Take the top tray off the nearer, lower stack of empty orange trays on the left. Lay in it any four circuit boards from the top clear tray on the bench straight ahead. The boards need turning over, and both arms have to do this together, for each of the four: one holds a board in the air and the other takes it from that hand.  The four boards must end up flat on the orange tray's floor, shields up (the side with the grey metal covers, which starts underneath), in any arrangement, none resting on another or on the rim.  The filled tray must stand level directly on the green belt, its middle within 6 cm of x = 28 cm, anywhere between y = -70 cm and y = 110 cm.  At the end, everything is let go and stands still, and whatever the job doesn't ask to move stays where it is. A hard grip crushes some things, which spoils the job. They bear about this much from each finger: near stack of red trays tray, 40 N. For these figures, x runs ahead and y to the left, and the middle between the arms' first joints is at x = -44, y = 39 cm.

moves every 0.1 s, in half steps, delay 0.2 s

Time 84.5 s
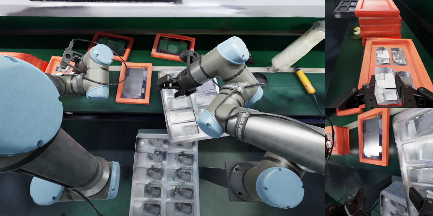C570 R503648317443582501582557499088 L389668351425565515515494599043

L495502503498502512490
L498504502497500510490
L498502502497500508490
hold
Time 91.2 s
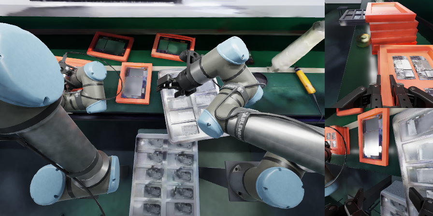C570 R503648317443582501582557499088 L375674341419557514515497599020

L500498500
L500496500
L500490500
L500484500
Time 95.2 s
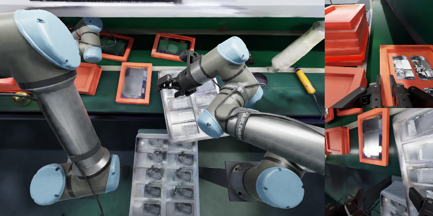C570 R503648317443582501582557499088 L362674395418558504505500600020

L477522509500488500490
L475522509500490500490
L475522509500490500490
L477522509500490500490
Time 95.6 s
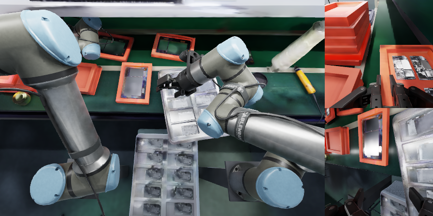C570 R503648317443582501582557499088 L358678397418557498498500600020

L481522507500492500490
L487522504500494500490
L494518501
L496514499
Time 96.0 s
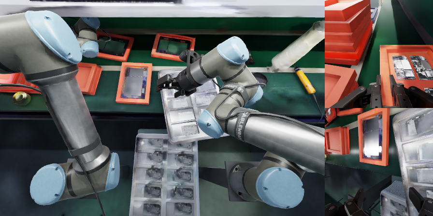C570 R503648317443582501582557499088 L355682399418557494493500600020

L498510500
L498508500
L498504500500500500515
L498502500500500500515
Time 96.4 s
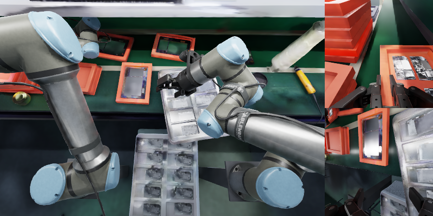C570 R503648317443582501582557499088 L354684399418557493492500600020

L498500500500500500515
L498500500500500500506
L498496500
L498492500
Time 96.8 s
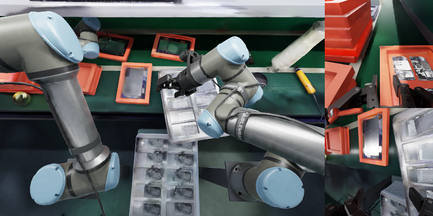C570 R503648317443582501582557499088 L354685399418557493492500600035

L500482498
L500472500
L506468499
L512470500
L520470501
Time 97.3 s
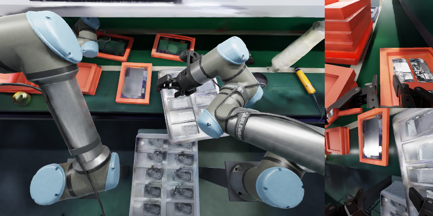C570 R503648317443582501582557499088 L354682399418557493492501600035

L524472501
L526472502
L526472502
L524472499
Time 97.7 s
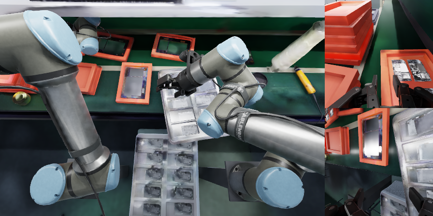C570 R503648317443582501582557499088 L358678398418557493492501600035

L524472501
L520476501
L516482502
L508488501
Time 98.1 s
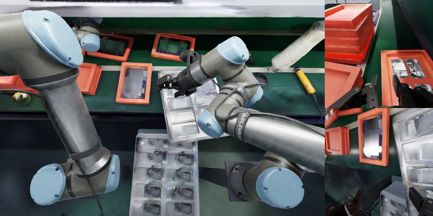C570 R503648317443582501582557499088 L361674398418557493492501600035

L504492501
L500494500
L500494500
L500496500
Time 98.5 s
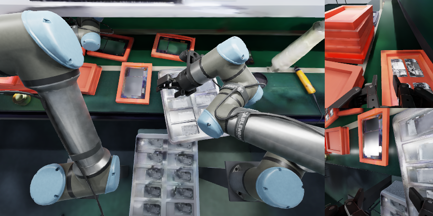C570 R503648317443582501582557499088 L363672399418557493492501600035

L502496500
hold
hold
hold
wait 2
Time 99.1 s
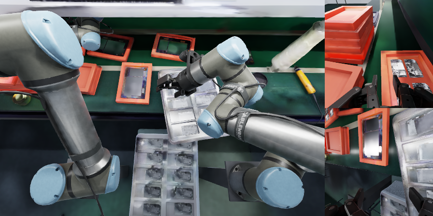C570 R503648317443582501582557499088 L363672399418557493492500600035

hold
hold
hold
hold
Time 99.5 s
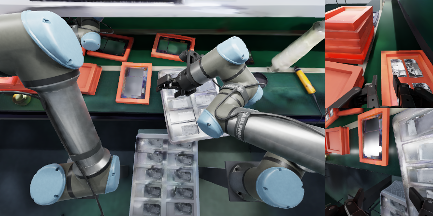C570 R503648317443582501582557499088 L363672399418557493492500600035

hold
hold
hold
hold
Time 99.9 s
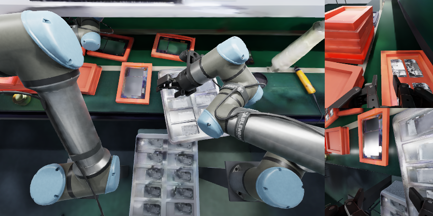C570 R503648317443582501582557499088 L363672399418557493492500600035

done
